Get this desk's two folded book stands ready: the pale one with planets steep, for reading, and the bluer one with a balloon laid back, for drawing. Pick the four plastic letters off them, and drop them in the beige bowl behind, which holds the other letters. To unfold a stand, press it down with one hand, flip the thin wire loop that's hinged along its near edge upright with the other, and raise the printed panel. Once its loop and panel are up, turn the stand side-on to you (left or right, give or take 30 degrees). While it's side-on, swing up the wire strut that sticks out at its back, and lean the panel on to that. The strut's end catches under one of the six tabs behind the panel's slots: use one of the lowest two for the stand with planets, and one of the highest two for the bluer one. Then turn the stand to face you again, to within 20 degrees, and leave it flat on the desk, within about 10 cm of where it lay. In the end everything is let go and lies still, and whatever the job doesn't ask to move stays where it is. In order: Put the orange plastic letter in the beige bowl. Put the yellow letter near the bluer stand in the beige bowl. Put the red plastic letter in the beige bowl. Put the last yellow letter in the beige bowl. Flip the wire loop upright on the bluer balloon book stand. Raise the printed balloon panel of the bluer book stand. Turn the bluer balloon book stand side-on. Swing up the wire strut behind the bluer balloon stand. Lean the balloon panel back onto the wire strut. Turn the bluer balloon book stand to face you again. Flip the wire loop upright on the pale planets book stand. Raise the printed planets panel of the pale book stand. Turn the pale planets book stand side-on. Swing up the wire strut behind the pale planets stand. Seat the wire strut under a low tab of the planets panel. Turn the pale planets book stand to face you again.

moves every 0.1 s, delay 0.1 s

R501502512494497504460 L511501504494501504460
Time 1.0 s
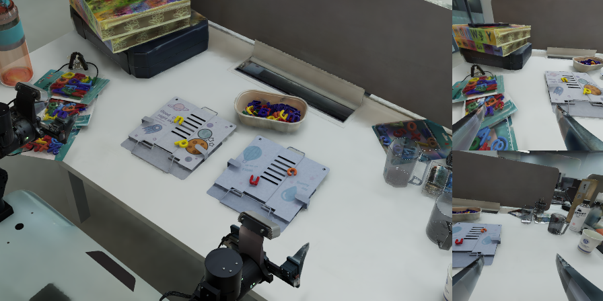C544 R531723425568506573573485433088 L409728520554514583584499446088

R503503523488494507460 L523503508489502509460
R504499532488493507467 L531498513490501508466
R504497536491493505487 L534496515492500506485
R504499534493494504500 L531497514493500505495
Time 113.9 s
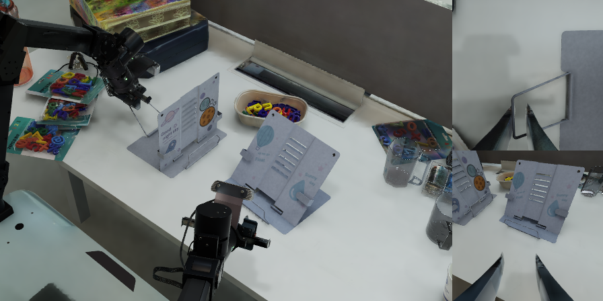C544 R508732444530544585594501467038 L447753551526593526572499431016

L524475478511516487500
L524476474510516486500
L525481471509516486500
L525484470508515487500
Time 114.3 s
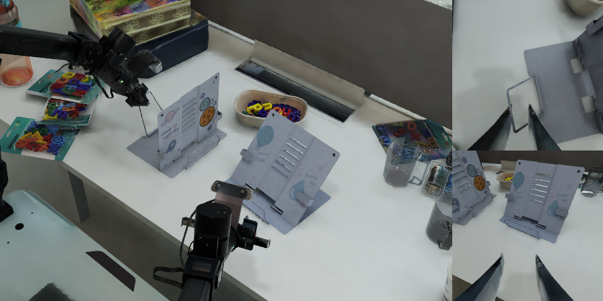C544 R508732444530544585594501467038 L456741541549580533556499417020

L518491478506511491500
L519496478506511489506
L522500476506512488506
L519500481504510490500
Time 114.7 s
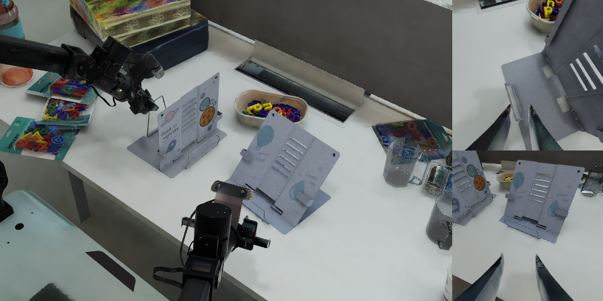C544 R508732444530544585594501467038 L462739533562572532546499411024

L515507485504510490500
L511514488504509490500
L511517487504510490500
L509511492503507493500
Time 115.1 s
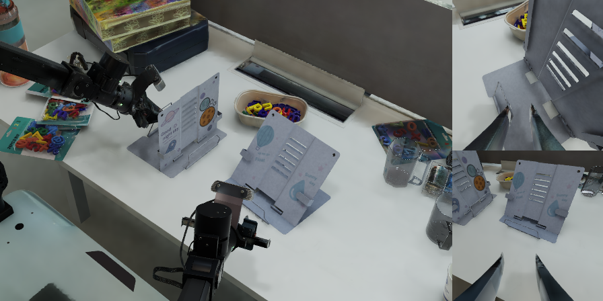C544 R508732444530544585594501467038 L467742527575560527534499406025

L507508492503507492500
L506507490503508492500
L506508489502509492500
L506507491502508493500
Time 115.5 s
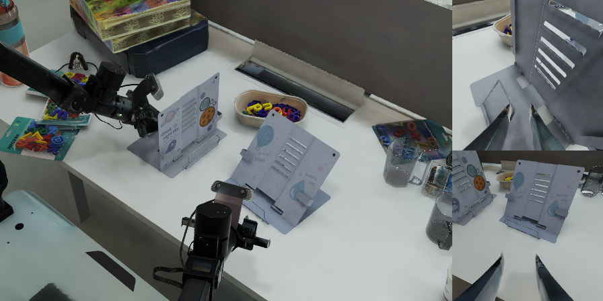C544 R508732444530544585594501467038 L469744524583551522527499404025

L504506493501506495500
L503506494501504497505
L503508494500503498505
L503510494
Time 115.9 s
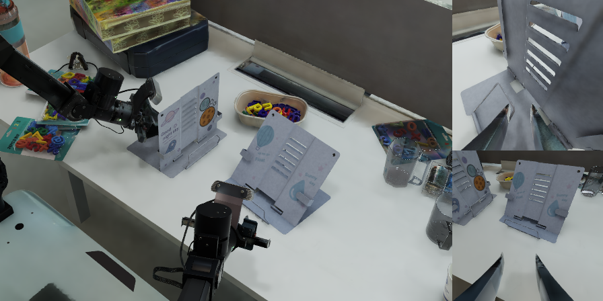C544 R508732444530544585594501467038 L470744523586546520523499403028

L502508495
L501506496
L500505497
L499506497
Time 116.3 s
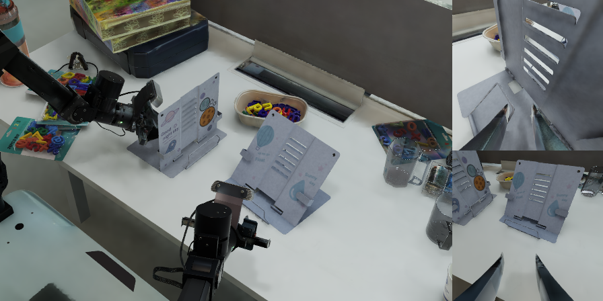C544 R508732444530544585594501467038 L471745522587545519522500402030

L499504498
L500503498
L500501499
hold
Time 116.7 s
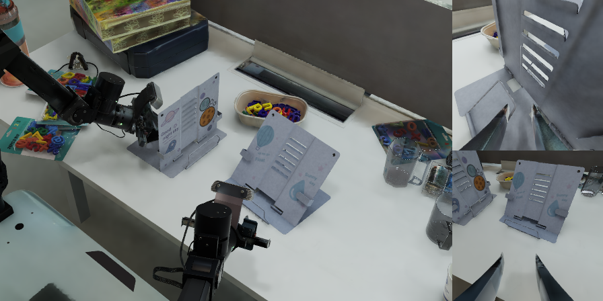C544 R508732444530544585594501467038 L471747521587546518521499402030

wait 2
L498498501
L496496503
L485488501
L473482499
L471477490502493500508
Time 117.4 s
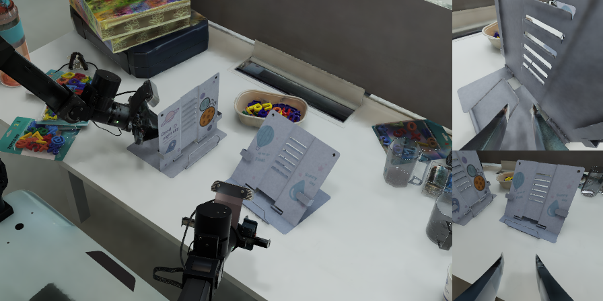C544 R508732444530544585594501467038 L466742521587546518521498402030

L473477482502486500508
L480475476501481500505
L485475476501478500500
L490477474500477501500
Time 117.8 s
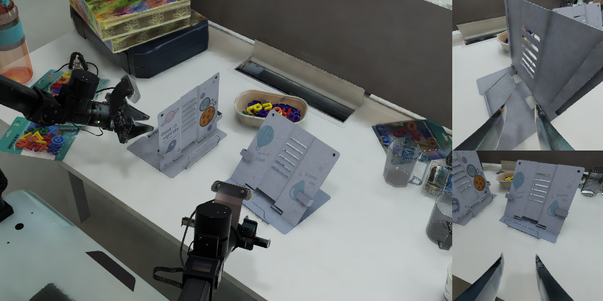C544 R508732444530544585594501467038 L459733513584544532535501406037

L492478474500476501500
L498478475501475501500
L503476476502475500500
L508483484502475500500
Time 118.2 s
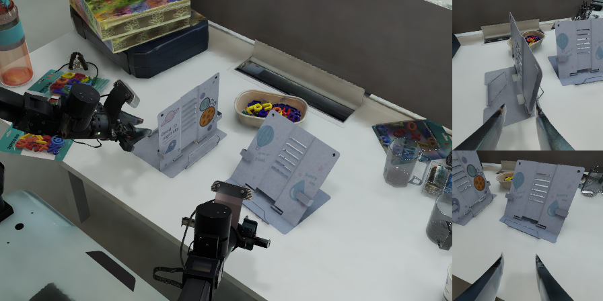C544 R508732444530544585594501467038 L461723499572543555559503420037

L510490492502475500500
L512496509501482500500
L512497521501490500500
L510497526500495498493
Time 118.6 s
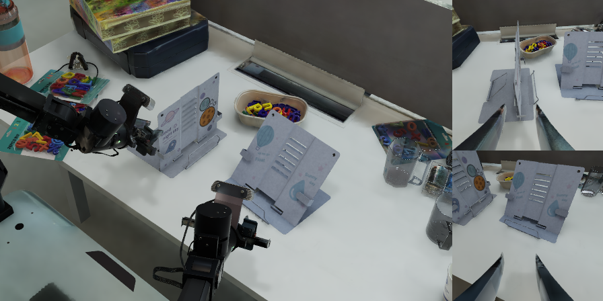C544 R508732444530544585594501467038 L466722499559544568574505433037

L510496523499498496493
L499496522494499491480
L488496522490500487484
L480498521488499484491
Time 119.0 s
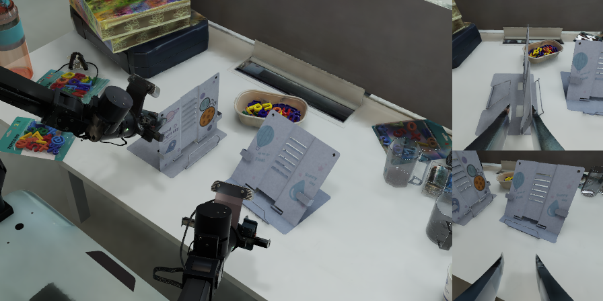C544 R508732444530544585594501467038 L467722507561543566575496434021

L480500519487499483500
L481502518487499483500
L482504517487500483500
L484504515488500484500
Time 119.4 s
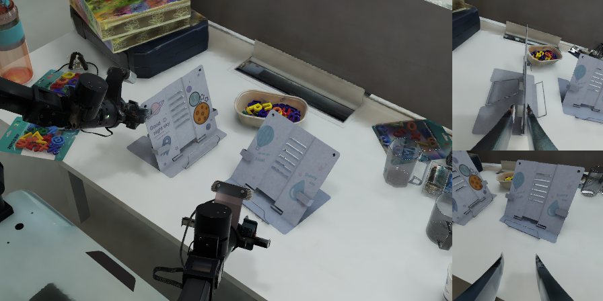C544 R508732444530544585594501467038 L457724515569541559572467439016

L486504513489500485500
L490499504494500491512
L494495494499500496512
L488495485501499499508
